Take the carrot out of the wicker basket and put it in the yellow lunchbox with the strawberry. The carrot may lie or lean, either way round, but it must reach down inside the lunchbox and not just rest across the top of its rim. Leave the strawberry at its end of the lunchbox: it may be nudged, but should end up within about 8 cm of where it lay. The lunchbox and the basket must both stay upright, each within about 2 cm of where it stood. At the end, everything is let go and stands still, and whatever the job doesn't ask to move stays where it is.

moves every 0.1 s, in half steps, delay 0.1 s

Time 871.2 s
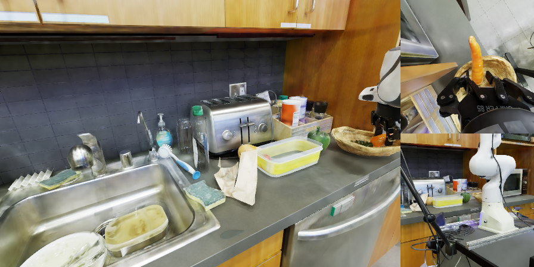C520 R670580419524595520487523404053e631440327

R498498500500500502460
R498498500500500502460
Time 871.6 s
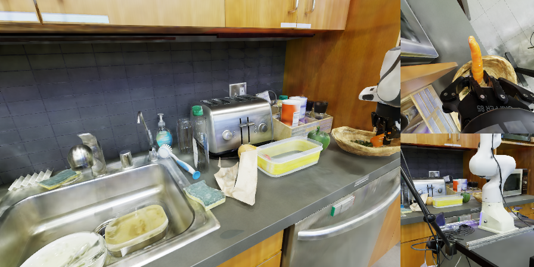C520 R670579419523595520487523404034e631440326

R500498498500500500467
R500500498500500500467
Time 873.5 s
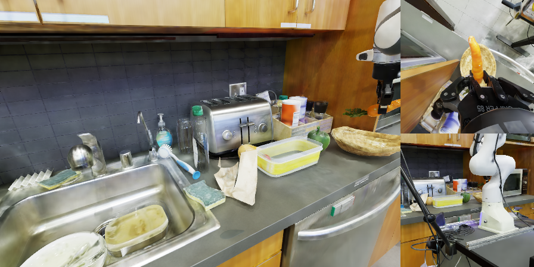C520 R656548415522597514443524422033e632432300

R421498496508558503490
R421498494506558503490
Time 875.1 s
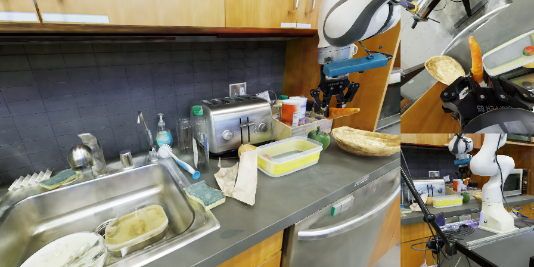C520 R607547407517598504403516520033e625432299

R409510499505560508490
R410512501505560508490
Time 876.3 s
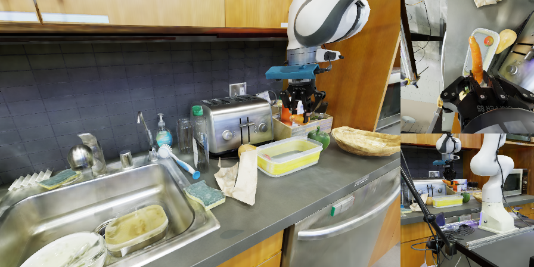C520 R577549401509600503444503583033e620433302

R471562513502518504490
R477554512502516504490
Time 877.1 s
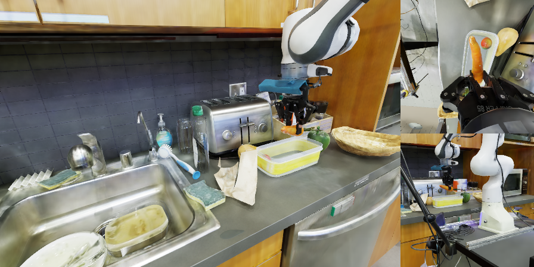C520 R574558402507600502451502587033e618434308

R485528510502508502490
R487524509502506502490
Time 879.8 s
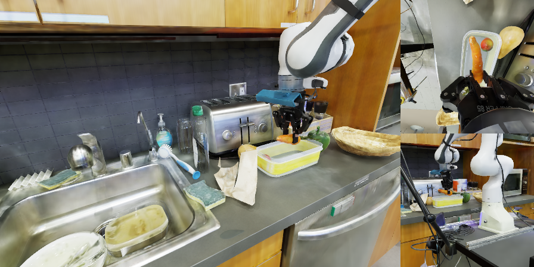C520 R572567402507600502453501588033e615436314

R492564503
R492556505
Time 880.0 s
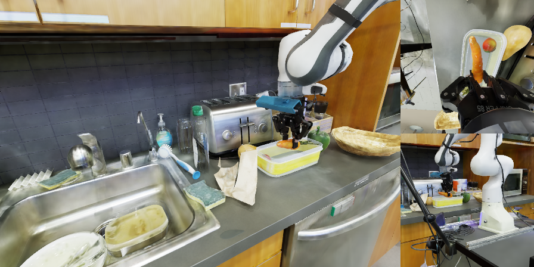C520 R572572402507600502453502588033e614437316

R494542505
R494536505
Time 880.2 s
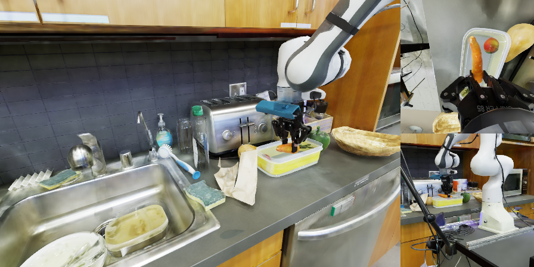C520 R572575402507600502453502588033e613438318

R494530505
R494530505
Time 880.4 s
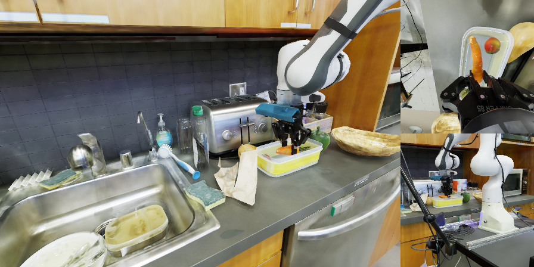C520 R572577402507600502453502588033e613438320

R494530503
R494532503
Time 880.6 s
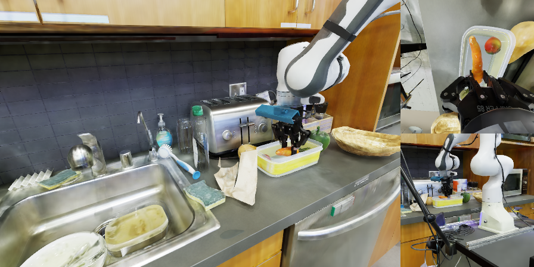C520 R572578402507600502453502588033e613439321

R494530503
R494526503
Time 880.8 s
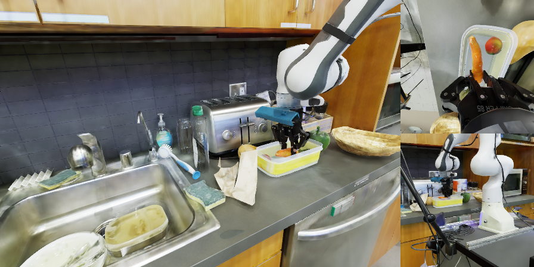C520 R572580402507600502453502588033e612439321

R494520503
R494514503
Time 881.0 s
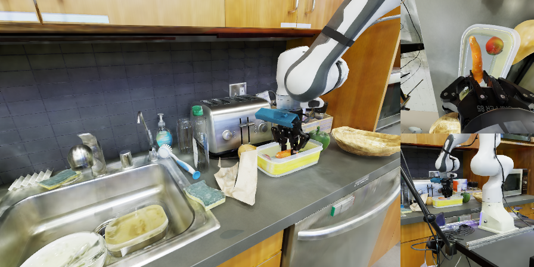C520 R572581402507600502453502588033e612440322

R494510503
R496510502
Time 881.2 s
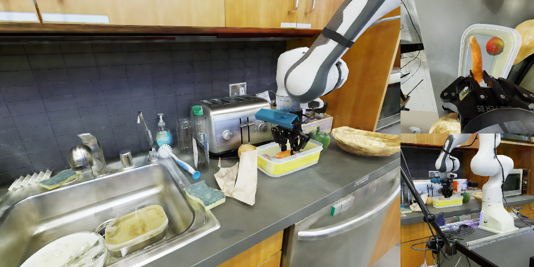C520 R572581402507600502453502588033e612440323

R498510500
R500508500
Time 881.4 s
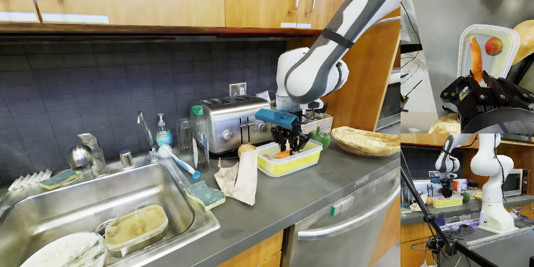C520 R572582402507600503453501588033e612440323

R500504500
hold
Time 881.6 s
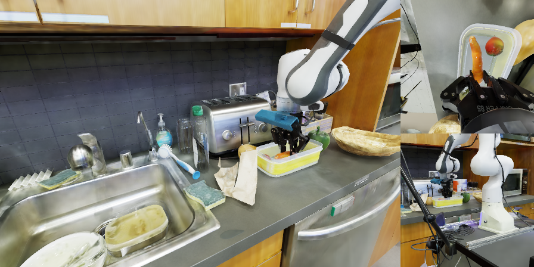C520 R572583402506600503453500588033e612440323

hold
hold
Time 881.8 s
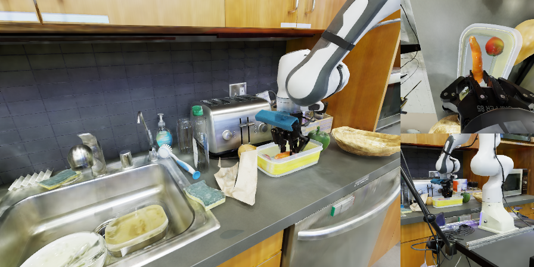C520 R572583402506600503453500588033e612440323

R500498500500498500515
R500498500500498500515
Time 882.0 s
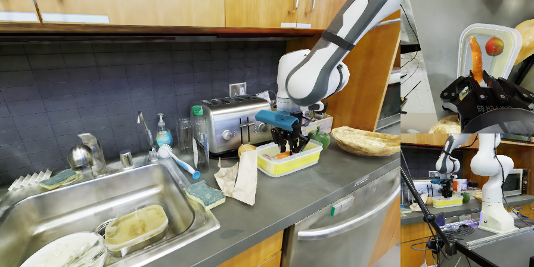C520 R572583402506600503453500588033e611440323

R500498500500498500515
R500498500500498500508
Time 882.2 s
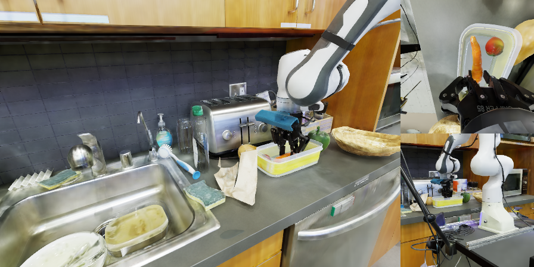C520 R572583402506600504453500588044e611440323

hold
hold
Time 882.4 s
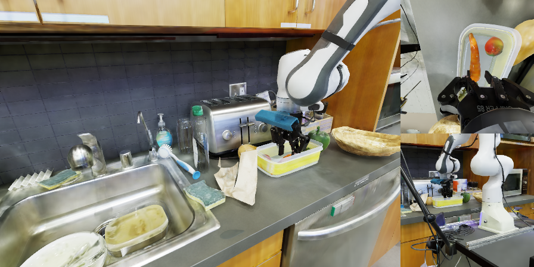C520 R572583402506600504453500588048e611440323

hold
hold
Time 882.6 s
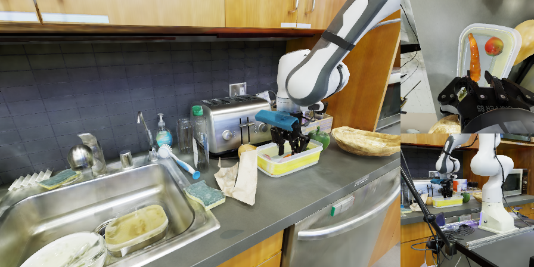C520 R572583402506600504453500588048e612440323

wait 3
R500462498
R500424498
R503392492
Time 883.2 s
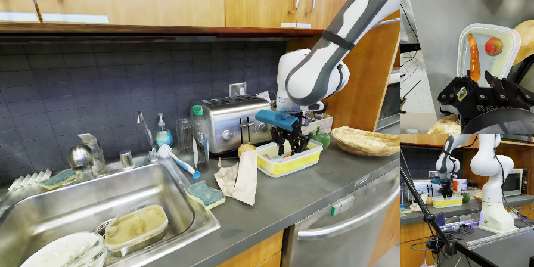C520 R571581403506600504452499588048e612440322

R506370483
R512366463494502501521
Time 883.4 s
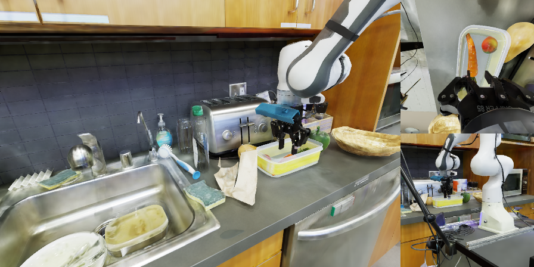C520 R572575404506600506451498587048e614438318

R516372444494502501521
R521382429494502503536
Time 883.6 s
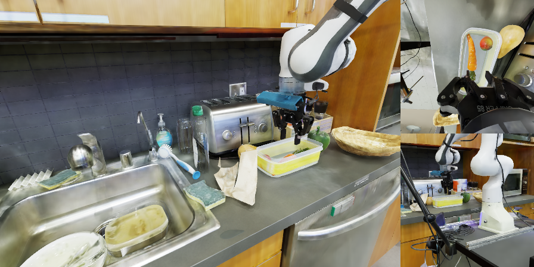C520 R573565403507600506452498587055e616435311

R526390417494502503527
R519424430494502503519
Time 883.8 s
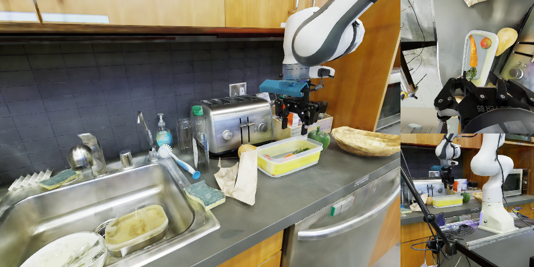C520 R575556400507600506452499588073e619433304

R511456447494502503510
R504484463494502503500
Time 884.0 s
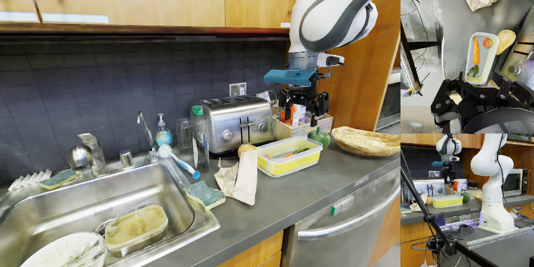C520 R576550396508600506452498588086e622432297

R499500472492502503500
R496504478492502503500
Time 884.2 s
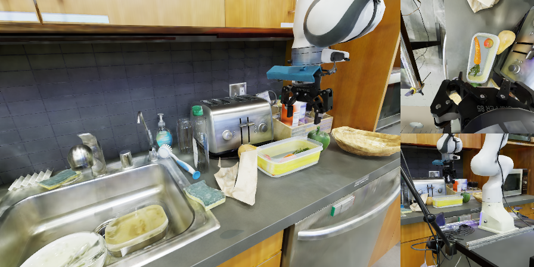C520 R577548395508599507452498588087e623432295

R494502483492502503500
R495498486494502503500
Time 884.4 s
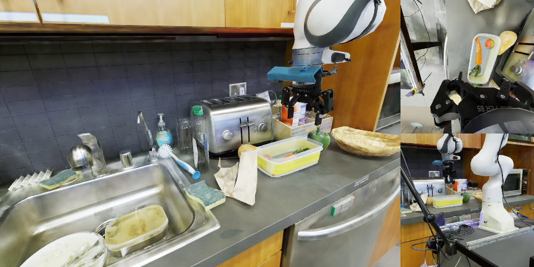C520 R577549393507600505452499588087e623432295

R497496492
R500496498
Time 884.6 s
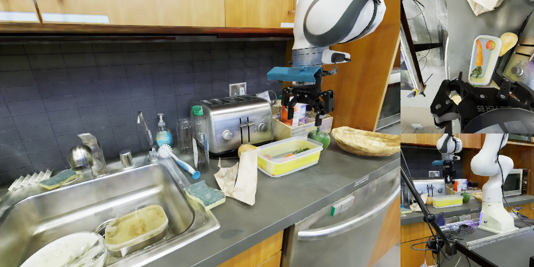C520 R576549392507600504452500588087e623432295

R502496502
R502496502
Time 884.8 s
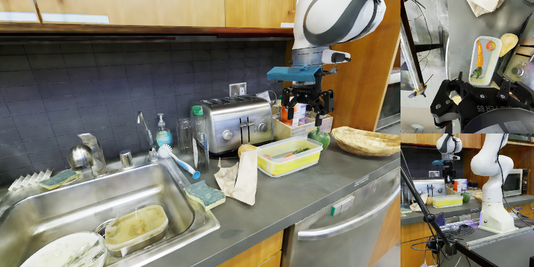C520 R576549392506600503453500588087e623432294

R502496504
R502498504
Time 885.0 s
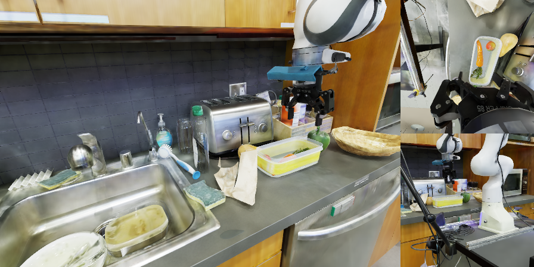C520 R576549392506600503453500588087e623432294

hold
hold
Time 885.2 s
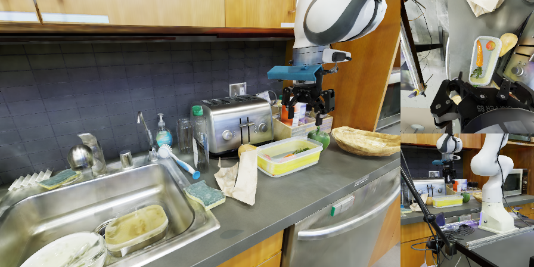C520 R577549392506600503453500588087e624432294

hold
hold
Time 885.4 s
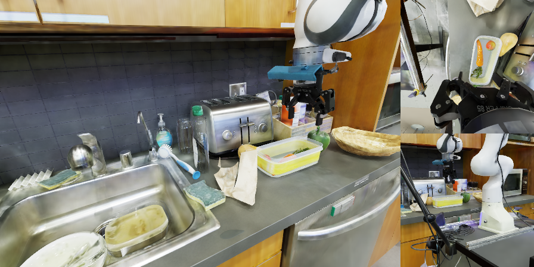C520 R577549392506600503453500588087e624432294

hold
hold
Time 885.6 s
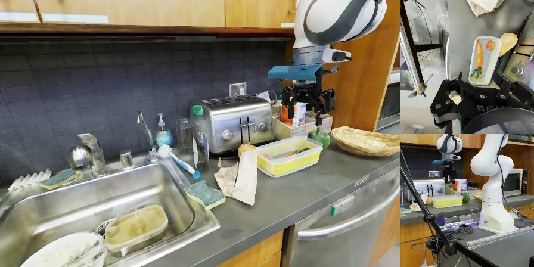C520 R577549392506600503453500588087e624432294

hold
hold
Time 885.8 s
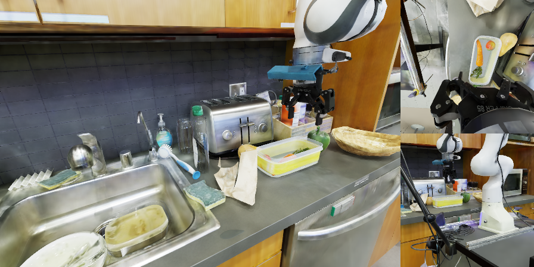C520 R577549392506600503453500588087e624432294

hold
hold
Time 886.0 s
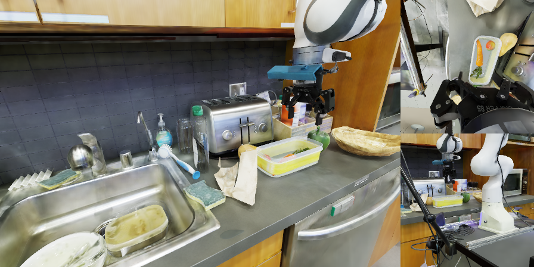C520 R577548392506600503453500588087e624432294

hold
hold
